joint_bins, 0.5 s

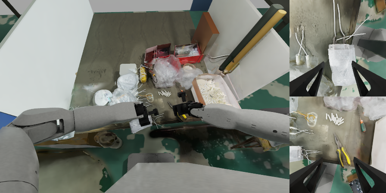R joints -44 -56 90 110 -96 -21 -46, 451 -177 130, 41 11 -90, 25 -97 0, 85. L joints 48 39 -98 -95 36 52 12, 399 60 48, 3 -15 -99, -98 -22 0, 75. Torso joints -96. Base. Head 0 63. Camera 160 58 880, 45 0 -89, -1 -100 -1

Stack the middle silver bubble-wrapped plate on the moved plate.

128 128 128 128 128 128 128 239 117 124 134 138 117 123 132 191 128 128 128 128 128 128
